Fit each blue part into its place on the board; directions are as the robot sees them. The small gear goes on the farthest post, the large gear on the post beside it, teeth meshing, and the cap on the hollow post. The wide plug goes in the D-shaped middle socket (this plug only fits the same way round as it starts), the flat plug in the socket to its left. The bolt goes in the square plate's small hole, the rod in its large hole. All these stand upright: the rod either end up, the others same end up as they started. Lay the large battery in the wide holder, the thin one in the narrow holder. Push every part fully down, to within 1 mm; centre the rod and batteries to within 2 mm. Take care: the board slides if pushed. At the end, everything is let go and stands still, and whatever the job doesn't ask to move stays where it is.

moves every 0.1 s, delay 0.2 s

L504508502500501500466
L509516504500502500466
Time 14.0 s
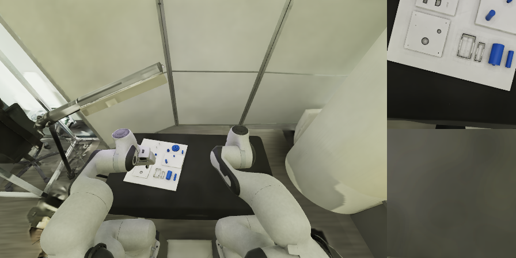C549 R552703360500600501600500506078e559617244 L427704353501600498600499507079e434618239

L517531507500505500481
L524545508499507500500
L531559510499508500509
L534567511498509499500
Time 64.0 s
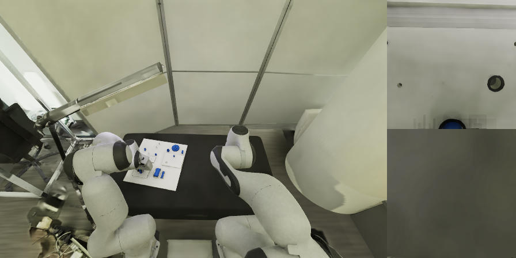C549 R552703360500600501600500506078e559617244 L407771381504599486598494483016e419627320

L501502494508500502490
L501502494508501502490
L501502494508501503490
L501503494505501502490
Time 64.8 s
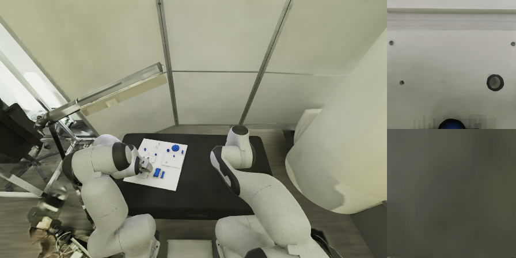C549 R552703360500600501600500506078e559617244 L407771380501600500599499483016e419626319

L501508496
L501508496
L501508496
L501508496
L501508496
L501508496
L501508496
L501504498
L500500499498500501490
hold
L500499499
L500499499498500501514
L500499499498500501512
L500499499498500501512
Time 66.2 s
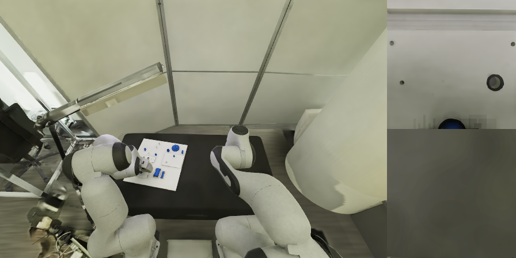C549 R552703360500600501600500506078e559617244 L407771380501600501599499483016e419626319

hold
L501498501
L501497502
L501497502
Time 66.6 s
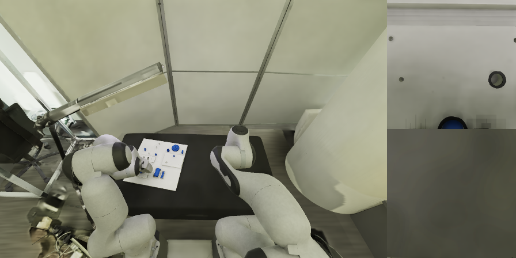C549 R552703360500600501600500506078e559617244 L406772379501600500599499483028e419627319

L501487502
L501477501
L507462503
L514450505
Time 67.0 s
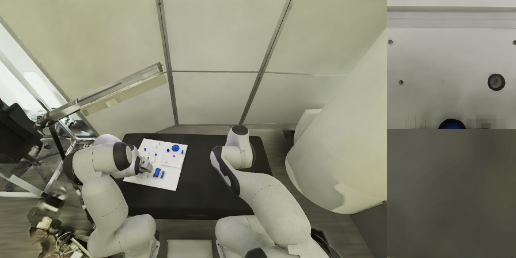C549 R552703360500600501600500506078e559617244 L407771380500600499599499483028e420625318

L535456513
L553467519
L567482524
L572494526
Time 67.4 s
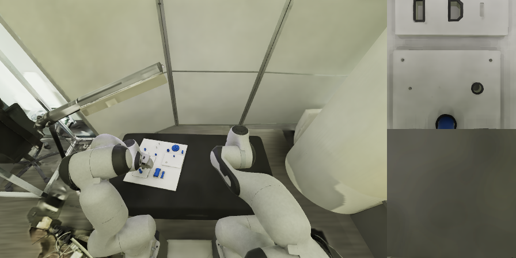C549 R552703360500600501600500506078e559617244 L413759385499600499599500483028e424622313

L571500528
L568503530
L566506533
L566507534
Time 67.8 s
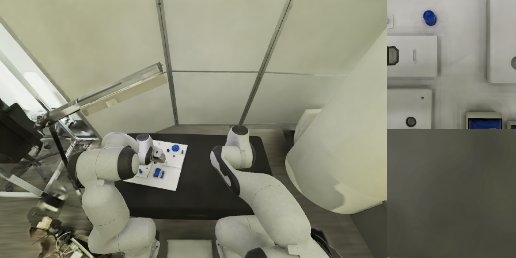C549 R552703360500600501600500506078e559617244 L434756392500600500598500483028e431622313

L561508533
L557508531
L545507526
L535507521
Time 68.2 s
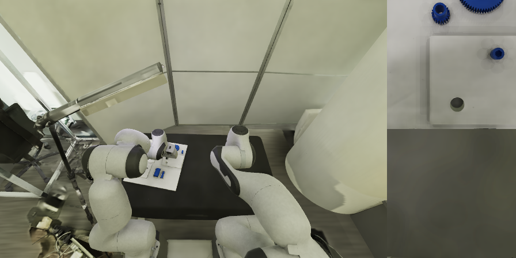C549 R552703360500600501600500506078e559617244 L453756401499600500598501483028e436625319

L520506514
L510505509
L503504505
L501503503
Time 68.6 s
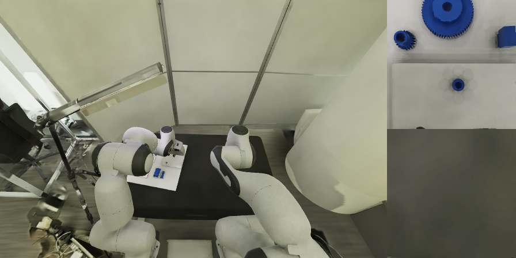C549 R552703360500600501600500506078e559617244 L462757406499600499599501483028e439628322

L501502502
L501502502
L501502501
L501502501
hold
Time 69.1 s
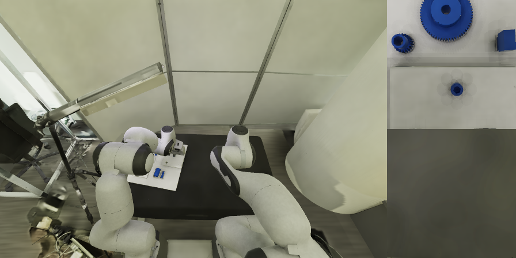C549 R552703360500600501600500506078e559617244 L462758407499600499599500483028e439629323

hold
hold
hold
hold
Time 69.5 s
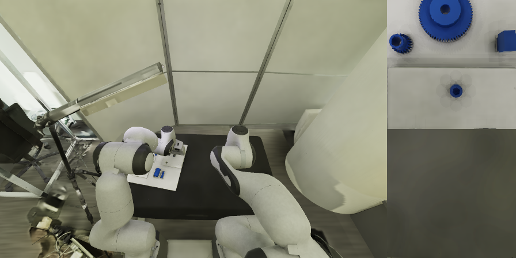C549 R552703360500600501600500506078e559617244 L462758407500600499599500483028e439629324

hold
L502506506
L505513511
L506520514
L506525514
L506526512
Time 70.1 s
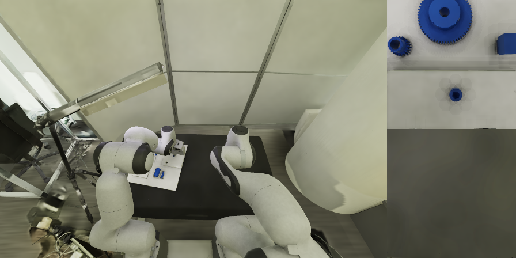C549 R552703360500600501600500506078e559617244 L462760409500600499599500483028e439631326

L506523511
L505518510
L504514508
L504511506
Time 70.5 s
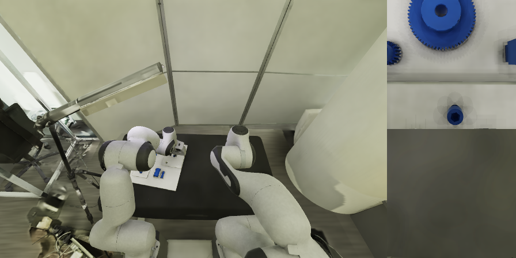C549 R552703360500600501600500506078e559617244 L463766411500600497599499483028e439635330

L503511505
L503511504
L502511504
L502508504
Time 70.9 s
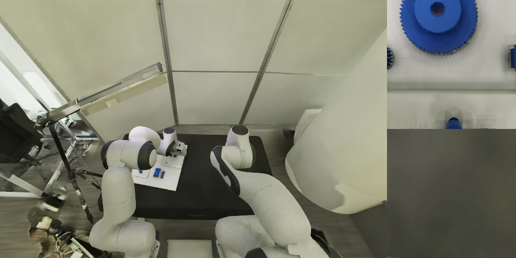C549 R552703360500600501600500506078e559617244 L464769412501600497599499483028e439637332

L501506503503501501500
L501503503503501501500
L501502503
L501501503
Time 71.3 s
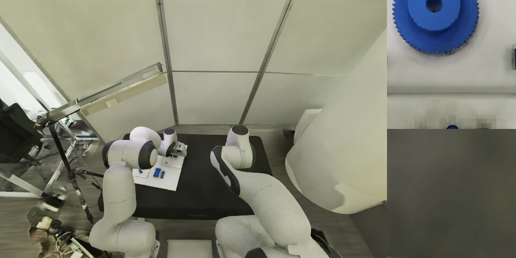C549 R552703360500600501600500506078e559617244 L464771412501600497598499483028e440639333

L500501503
L500501502
hold
hold
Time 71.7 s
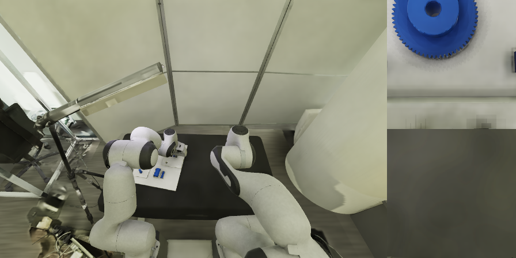C549 R552703360500600501600500506078e559617244 L464771412500600499598500482028e440639334

hold
hold
hold
hold
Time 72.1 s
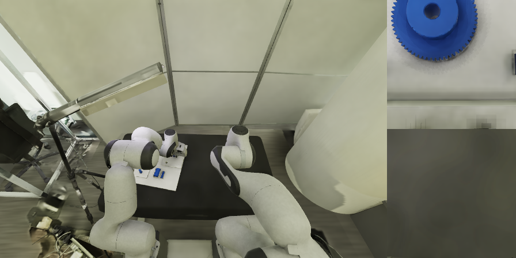C549 R552703360500600501600500506078e559617244 L464772413500600500598500482028e441639334

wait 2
L500500499500500499472
L500500499500500499472
L500500499500500499487
L500500498500500499489
L500500498500500499489
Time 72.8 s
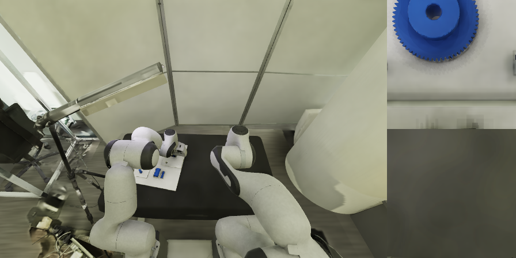C549 R552703360500600501600500506078e559617244 L464772413500600500598500482012e441639334

L500500498500500499489
hold
hold
hold
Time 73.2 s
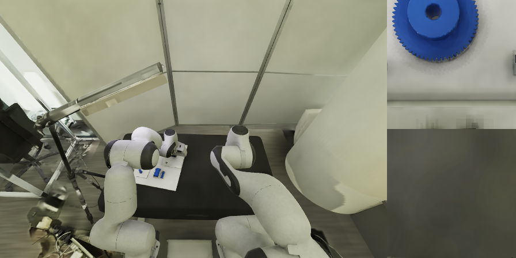C549 R552703360500600501600500506078e559617244 L464772413500600500598500482012e441639334

hold
hold
hold
hold
hold
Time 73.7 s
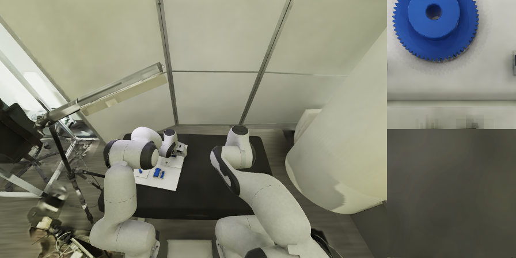C549 R552703360500600501600500506078e559617244 L464772413500600500598500483012e441639333

L500488499
L500477499
L488465494498500500490
L476454489496500501490
L463461482495500501490
L453471477495500501490
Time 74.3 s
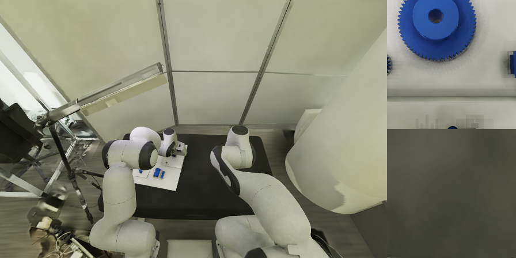C549 R552703360500600501600500506078e559617244 L463767412502600499598498483012e439636331

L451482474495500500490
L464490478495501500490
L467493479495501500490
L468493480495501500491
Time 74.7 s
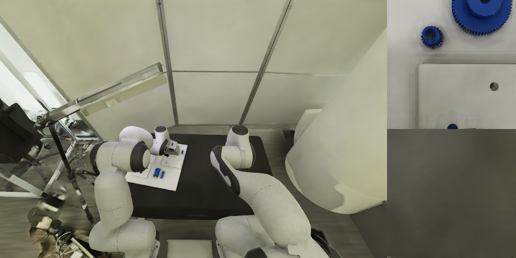C549 R552703360500600501600500506078e559617244 L449761406501600495599498483009e434630325

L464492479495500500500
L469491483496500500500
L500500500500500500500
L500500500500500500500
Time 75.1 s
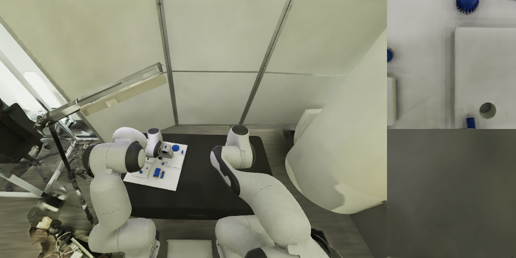C549 R552703360500600501600500506078e559617244 L439762400502600491598497483000e431628323

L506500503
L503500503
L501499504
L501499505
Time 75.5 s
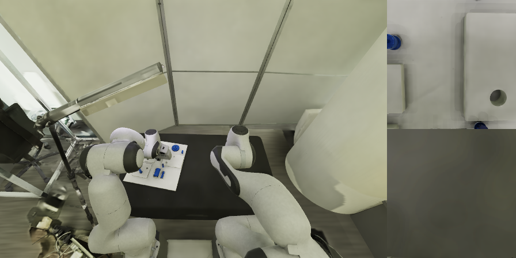C549 R552703360500600501600500506078e559617244 L438762398502599490598496482000e430627322

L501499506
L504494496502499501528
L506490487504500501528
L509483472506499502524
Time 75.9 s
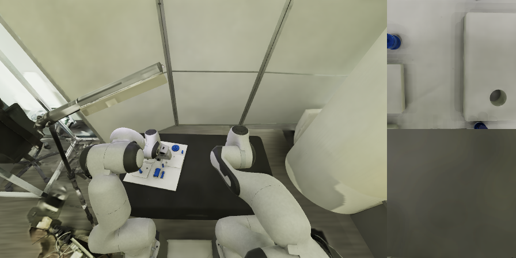C549 R552703360500600501600500506078e559617244 L439762399502600491598496482004e430627321

L511476457507499502500
L510473454507499502500
L508472456506499502500
L504478468504499502500
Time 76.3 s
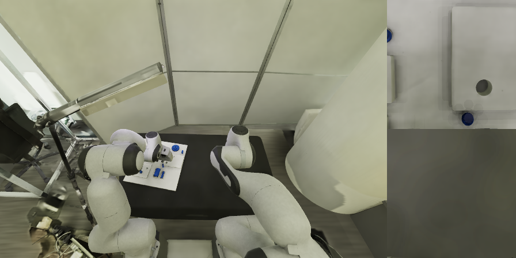C549 R552703360500600501600500506078e559617244 L442760392502600496598498482029e432624317

L502485479503499502500
L500491488
L500495493
L500497495
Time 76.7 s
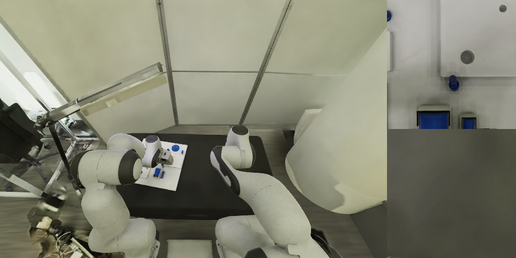C549 R552703360500600501600500506078e559617244 L443755386500600500598499482029e433619309

L500497496
L500497497
L500497498
L500498499
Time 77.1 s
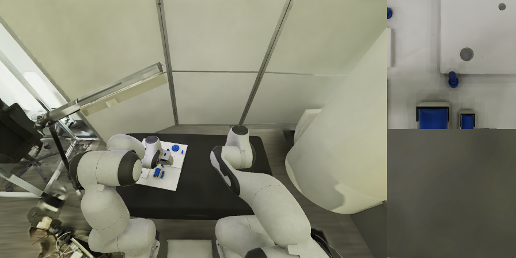C549 R552703360500600501600500506078e559617244 L443755385500600500599500483029e433619308

hold
hold
hold
hold
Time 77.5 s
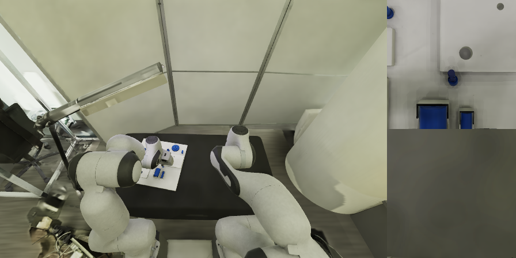C549 R552703360500600501600500506078e559617244 L444754384500600500599501483029e434618307

hold
L499501499e499500500
L498501497499500499500e499500499
L498501496e499499499
L498501497e499499499
L498500498
L498499499
